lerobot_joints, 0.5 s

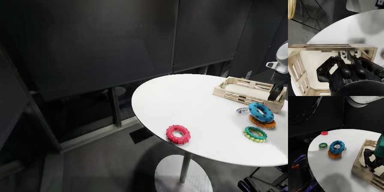R joints -14 12 -22 -137 5 147 -49, 411 -291 18, 0 0 -100, -18 98 0, 34. Camera 282 555 372, 77 -42 -47, -50 -87 -4
{"j1.pos": -13.5, "j2.pos": 11.7, "j3.pos": -21.7, "j4.pos": -136.6, "j5.pos": 5.3, "j6.pos": 146.6, "j7.pos": -48.8, "grip.pos": 39}

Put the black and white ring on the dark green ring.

{"j1.pos": -14.7, "j2.pos": 11.3, "j3.pos": -20.7, "j4.pos": -137.4, "j5.pos": 5.3, "j6.pos": 147.4, "j7.pos": -49.1, "grip.pos": 38}
